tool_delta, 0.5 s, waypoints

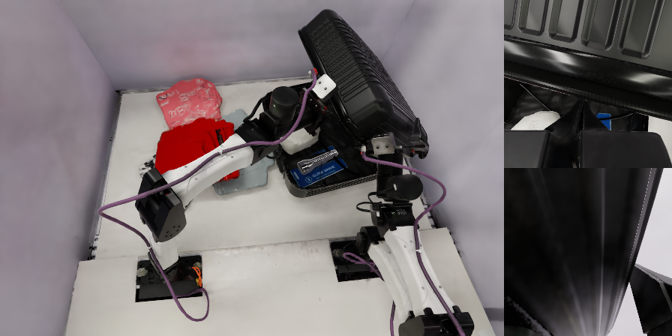R 365 577 421, 9 -36 93, 73 -61 -31, 95. L 194 565 457, 86 11 50, 50 0 -87, 0. Camera 884, -2 89 46, 100 2 0

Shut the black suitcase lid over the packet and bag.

R508485455515477491500 L501500499500500500500
